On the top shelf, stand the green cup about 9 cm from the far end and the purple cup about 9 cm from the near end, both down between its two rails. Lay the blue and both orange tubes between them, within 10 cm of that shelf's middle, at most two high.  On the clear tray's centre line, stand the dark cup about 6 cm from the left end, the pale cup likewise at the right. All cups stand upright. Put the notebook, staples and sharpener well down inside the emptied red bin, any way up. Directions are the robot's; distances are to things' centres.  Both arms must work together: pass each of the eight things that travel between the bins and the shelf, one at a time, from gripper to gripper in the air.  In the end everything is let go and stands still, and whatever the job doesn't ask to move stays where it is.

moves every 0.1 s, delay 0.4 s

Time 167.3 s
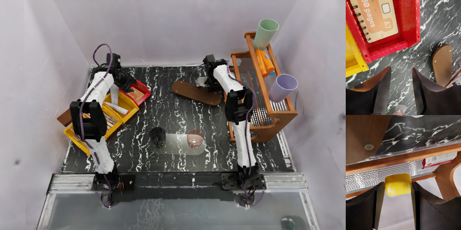C560 R570722427531591526495474597041 L443705414514586550562453563030

R456451494512533534490 L525468487506514494500
R454450494510534535490 L526467487506515493500
R453449494508535536490 L526467486506515493500
R454450495506534535490 L526467486506515493500
R456450495504532534490 L526468486507515494500
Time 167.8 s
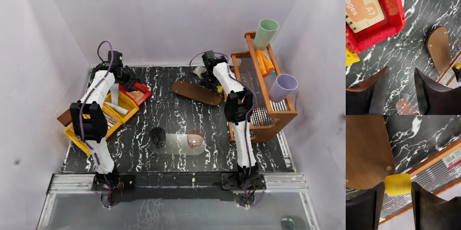C560 R557721422509596528554472580041 L451699412526583549569449551036

R455449493501533535490 L526468485507515494506
R453446492499535536490 L526468485507515493506
R455445492497533534490 L526467485507515493505
R458445493497531532490 L526467485508515493500
R459446493494530532490 L526468486508514493500
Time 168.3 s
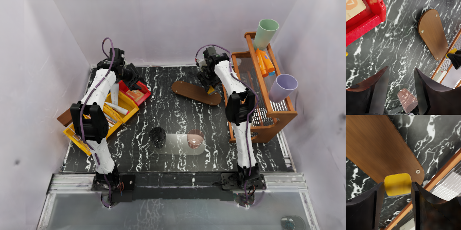C560 R546717419489595528588496548041 L458694410536580547573444540037

R459446492491532533490 L525470485508514494500
R459448492489531532490 L526469486508515493500
R461449491487530531490 L528468485509515493500
R462449490485528529490 L528469486509515493505
R463450489483527529490 L527472486508514494505
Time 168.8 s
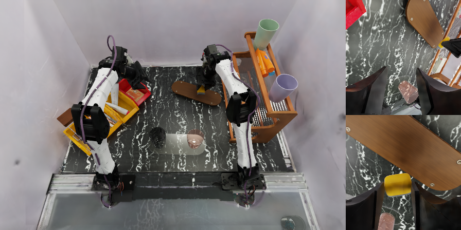C560 R533711415471592526596528507041 L465689407546577545575439527042

R462450488480527529490 L528472487509515494500
R462450487477527529490 L528472488510515495500
R463451486476525527490 L531476487510516495500
R465451486476523526490 L533478487510516495500
R461449484469524527490 L532481489509515496500
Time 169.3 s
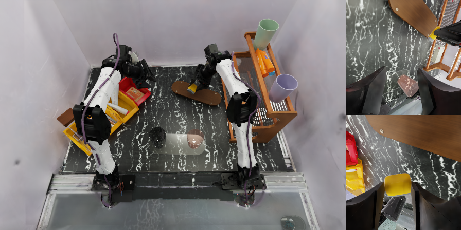C560 R523705413455587520579549463041 L473685405555572542575435513046

R457447481461527529490 L529482492509514496500
R456447481460525529490 L524484495508511496500
R456452480460521527490 L520490496505509496500
R462457480471514521490 L515495497503507496500
R469458483482508517490 L512496499503505496500
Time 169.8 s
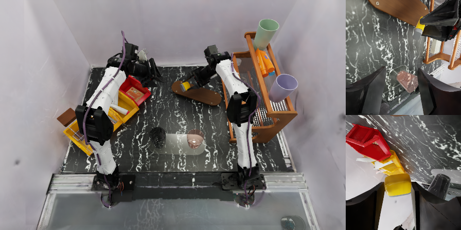C560 R514699411439579510545545423041 L483680402562568539575434497046

R478460487492503513490 L509495499503505496500
R484459490499500511490 L508494499503504496500
R487460491504499509490 L508495498502504497500
R489461491506498508490 L508495498502504497500
R489462491506497507490 L507496499502503497500
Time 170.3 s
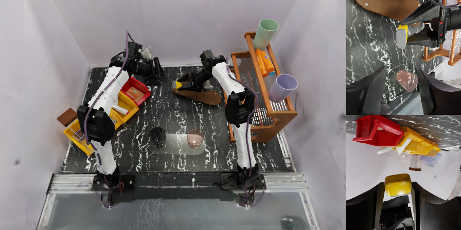C560 R503697406426568496515511402041 L487678401565566538574434490046

R489462491507496507490 L505496499501503497500
R490466492507496507490 L503498500
R492473494505497505490
R496483497504498503490
R499494501 L499502501
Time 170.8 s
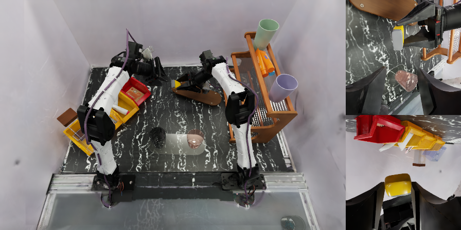C560 R502695406424565496512508401041 L488677401567564537572432487046

R501505502 L499502501
R502508501 L499502501
R502507501
R502507501
R502507501
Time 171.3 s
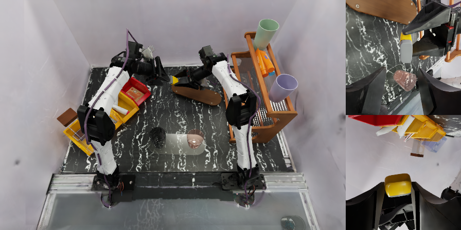C560 R499685404420560497515515402041 L489676400569563536571431485046

R502507501
R502507501
R501507501
R501507501
R501507501
R501506501
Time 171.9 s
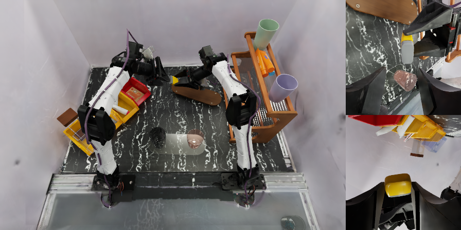C560 R499685404420560497515515402041 L489677401569563536571431485046

R500506501
R500506501
R500506501
R500505501
R500505501 L507502504500498501500
R500505501 L515504508500496502500
R500504501 L520509511500497502500
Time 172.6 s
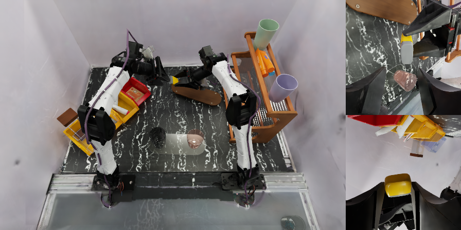C560 R499685404420560497515515402041 L489677401569563536571431485046

R500502501 L522513513500497501500
L518515512
L514514513500497500500
L509507510500497500500
L505504508500497500500
L502500506501497500500
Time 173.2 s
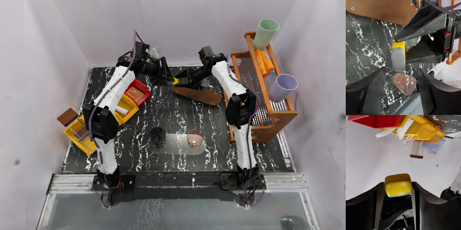C560 R499686404421561496515514402041 L495679402568564535572433484046

L501498504501497499500
L501497504501497499460
L501497504501497499460
L501498503501497499465
L502497502501499499481
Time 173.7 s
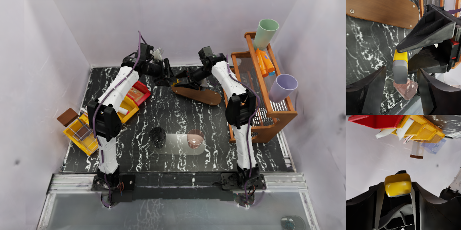C560 R499687404421561496515514402041 L497683404567565535573433485046

L502497502501499499481
L502497502501499499481
L502497502
L502497502
L502497501
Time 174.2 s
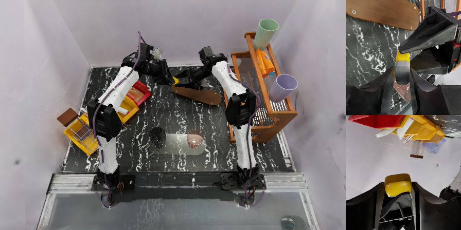C560 R500686404421561496515514402041 L497683404566566536573433487020

L502497501
L501497501
L501497501
L501497501
L500497501
L500497501
L500497501
L500497501
L500498500
L500498500
L500498500
L500497500
L500497500
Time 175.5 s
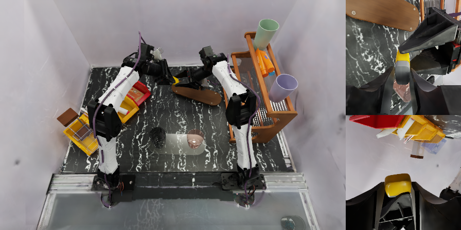C560 R500686404421561497515514402041 L498683405566565537573433487020

L500497500
L500497500
L500498500
L500498500
L500497500
L500498500
R499499499499500501520 L500498500
R499500499499500501520 L500498500
R499500499499500501520 L500498500
L498502495
R504500501 L497504494497501502490
R504500500 L497505494497501502490
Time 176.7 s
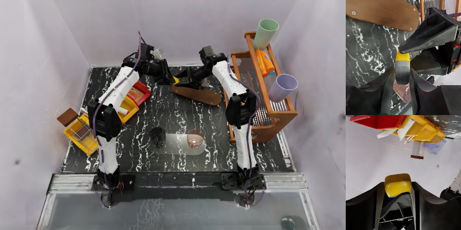C560 R500686405421561497514514402049 L498683406566564538573433487020

R504500500 L497505494497501502490
R521495499509494497500 L497505494497501502490
R539488499517489495500 L497504495498501502490
R548491509534482489500 L482508500503504508490
R553500521548479485500 L467513506508507514490
R546516523550477481500 L456515511511508517490
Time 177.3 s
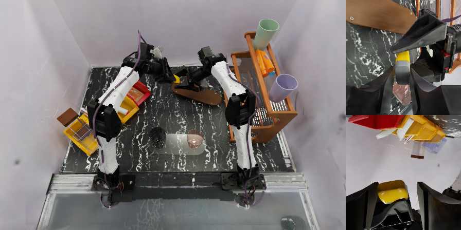C560 R499687404421561496515513402060 L498681406567563539572432486020

R536525520547476479500 L448515518512507518490
R530523520543477480500 L446517521512506518490
R528520522542477480500 L449518521511507519490
R529518525542476479495 L452521520510507519490
R532517529543475477495 L454524520509507519490
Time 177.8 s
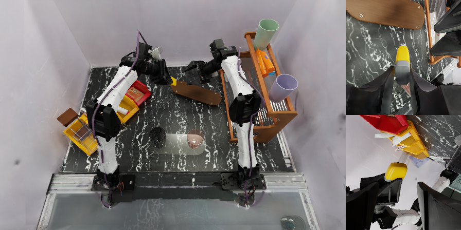C560 R513683408426567507532544416060 L494683405565566537575438479020

R533516530541475477493 L454530520507507519490
R533515531539476476500 L453534520506507519490
R534515531538475475495 L452535522505508520490
R536515533538473473500 L450536523505509521490
R535514533536474472495 L450536523505509521490
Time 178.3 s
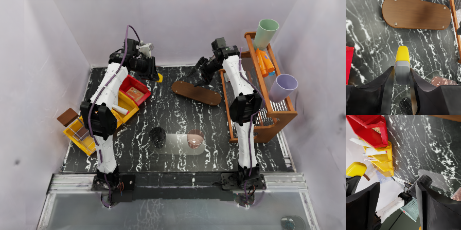C560 R521691411438576518565563458056 L476684411555571545583458463020

R535513532533475472500 L450536521504509520490
R536514533532473471495 L451534519503509520490
R538515533531472468500 L453533520503509519490
R537516532528472468495 L451534521503510520490
R536516531525473468500 L448536521503510521490
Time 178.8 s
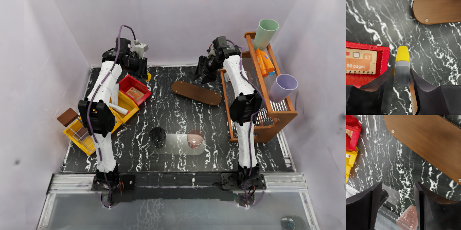C560 R530696417450581529586551505049 L461688418545575548585480451020

R537511532524472467494 L453534518501507518490
R538513533522470465500 L459533515499504514490
R538516532519471465495 L473527510498502509490
R537517532517472465500 L483523507497501506490
R537514532516472465494 L489521504496500504490
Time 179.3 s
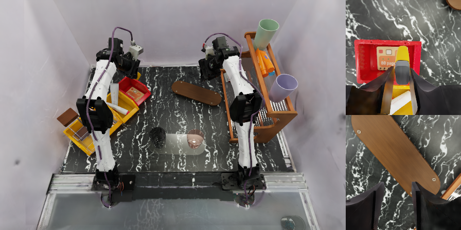C560 R539701423462585537588521542043 L448693424537578550581499442020

R538512532515471464500 L491521504496499503490
R539516532513471464494 L491522503496499502490
R540519532510472464500 L491523503495499502490
R540522532508473464495 L492521503495499502490
R541521533508474465500 L493516502496498501490
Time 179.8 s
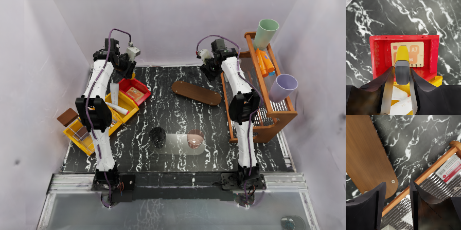C560 R550707431480588542565480573035 L440695426531580551578510438020

R547525534506474466500 L496506500
R552527536505475468500 L499496499
R553530533504480474500 L501493499
R551535526502486479500 L501493499
R537524518501492485500 L501493499
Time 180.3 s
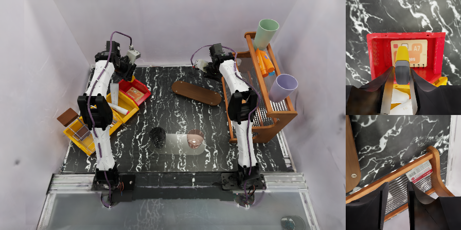C560 R560715438496590543524459588029 L437702427529583548578508438020

R522510515503496490500 L501493499
R511499513505498493500 L501493499
R507492512506499495500 L501494499
R507491511506500496500 L501494499
R506492508504501496500 L501494499
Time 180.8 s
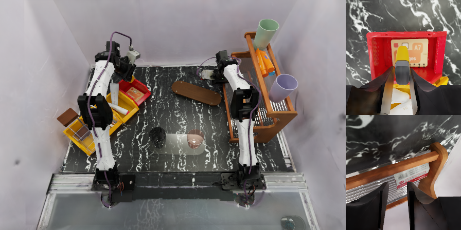C560 R575728444507591542495459591029 L437703427529583547578508438020

R506494506503501497500 L501494499
R505495504502501498500 L501496499
R503496504
R501497503 L501502500
R500497503 L501503500
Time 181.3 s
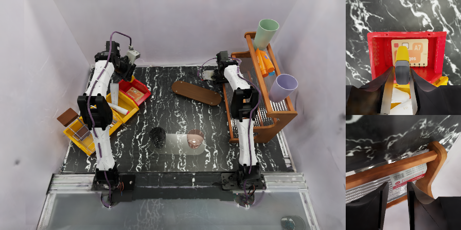C560 R576728446509589544492457590029 L437702427529583548578508438020

R500498502 L501503500
R500499502 L501503500
R500502499 L501503500
R499503499 L501503500
R499503498 L501503500
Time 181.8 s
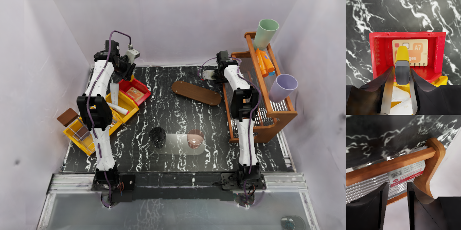C560 R577727447511588545492455589029 L437700427529582549578509439020

R499503498 L501503500
R500503498 L501503500
R500502498 L501503500
R500502498 L501503500
R500502498 L501503500
R500502498 L500503500
R500502498 L500502500
R500502498 L501502500
R500502498 L500502500
R507505499499499498500 L500516499497501500490
R514508500498498496500 L499529497494501500490
R519512500497498496500 L498544496491501500490
R524513501498499496500 L498554497489501501490
R523514500497501497500 L498555501491501501490
R519514499498502498500 L497553503493501500490
R511511501 L497545501495501500490
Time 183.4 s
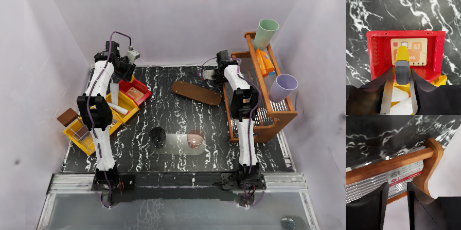C560 R577727447511588545490456589029 L437703426529584547579507439020

R505508502 L497536501
R503507502 L497525502
R503508502 L497517503
R503508502 L497508505
R503506502 L497505505
